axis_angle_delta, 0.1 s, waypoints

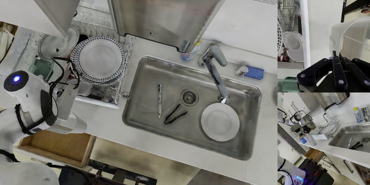R 468 297 220, -12 -6 -99, -99 -5 12, 5. Camera 465 -50 1077, 20 6 -98, 28 -96 0

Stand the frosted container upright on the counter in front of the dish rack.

position: 4.0 8.9 0.2; rotation: 0.37 -0.61 -0.70 5.1; gripper: 0.0
